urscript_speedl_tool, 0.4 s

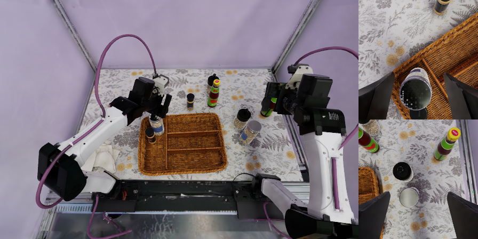R 350 551 390, 9 59 80, 99 0 -11, 85. L -99 660 454, 37 67 64, 86 1 -50, 73. Camera 855, -2 86 50, 100 2 0

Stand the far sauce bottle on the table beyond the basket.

speedl(in_tool([0.000, 0.000, 0.000, 0.00, 0.00, 0.00]), a=5) # right
rq_move(0) # right
speedl(in_tool([0.115, 0.056, 0.034, -0.09, 0.16, 0.09]), a=5) # left
rq_move(37) # left
